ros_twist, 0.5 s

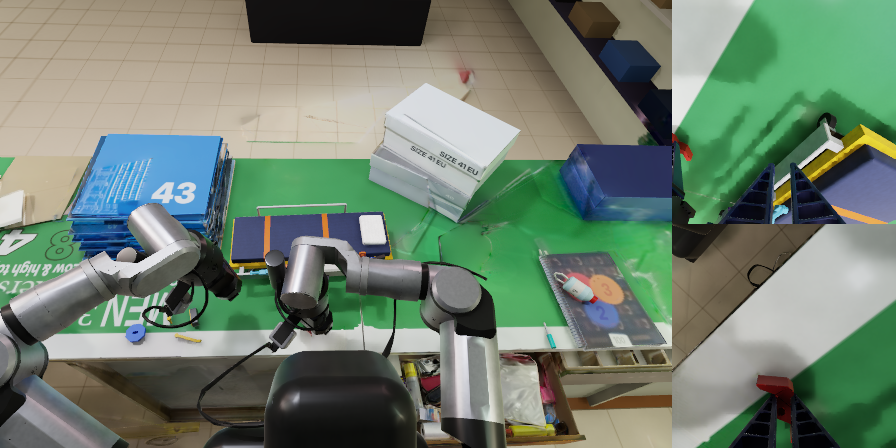R 352 13 18, -4 2 -100, 66 75 -1, 12. L 413 176 124, 20 -19 -96, 78 62 4, 13. Camera -5 -1 922, 59 -6 -81, -4 -100 4

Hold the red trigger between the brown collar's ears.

right_twist: {linear: {x: -0.004, y: 0.001, z: 0.100}, angular: {x: 0.15, y: -0.06, z: 0.03}}
right_gripper: {position: 0.000}
left_twist: {linear: {x: -0.025, y: 0.107, z: 0.071}, angular: {x: -0.51, y: 0.27, z: 0.31}}
left_gripper: {position: 0.013}
